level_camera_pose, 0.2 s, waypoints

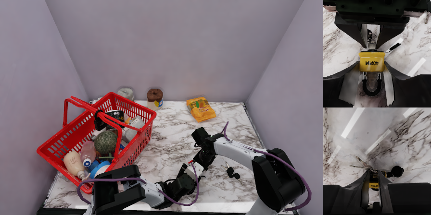R 188 796 343, 2 99 12, 70 7 -71, 17. L 153 802 308, 61 39 69, 74 4 -68, 44. Camera 826, 1 72 70, 100 -1 0
R547699336502599512570507429017 L538700327561539569574504432044

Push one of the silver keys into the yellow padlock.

R546701335504599510571505429030 L540702327563538568573501432030
